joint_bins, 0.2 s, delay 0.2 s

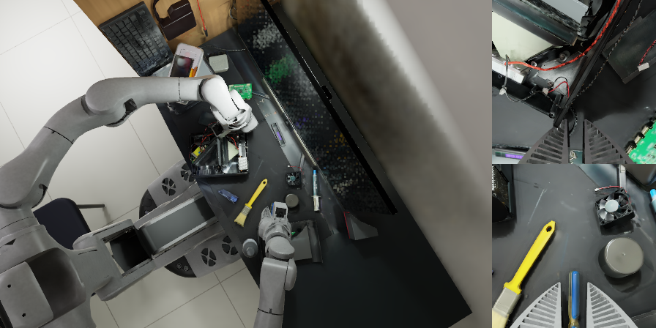R joints -10 -54 -84 -102 73 -65 10, 537 -137 32, 19 30 -94, 78 -62 -4, 29. L joints 11 32 78 -61 43 -56 -62, 628 178 33, 20 -1 -98, -3 100 -1, 18. Camera 479 -58 1309, 5 9 -99, 86 -51 0

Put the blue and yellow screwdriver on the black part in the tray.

128 128 128 129 128 129 128 65 129 128 129 129 130 129 130 39
